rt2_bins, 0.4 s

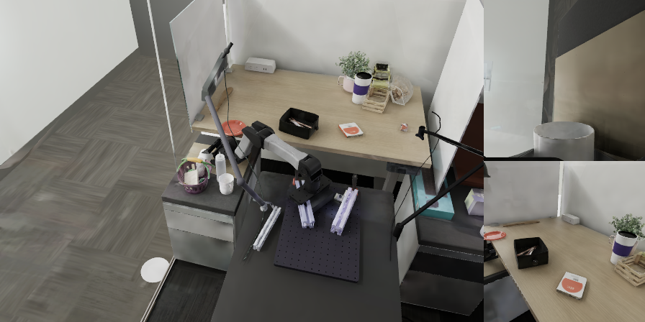R 648 87 43, 91 10 -40, -36 -29 -89, 68. Camera -665 928 1354, 58 -48 -66, -65 -76 -1

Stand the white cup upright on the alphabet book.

0 125 121 136 133 128 117 38
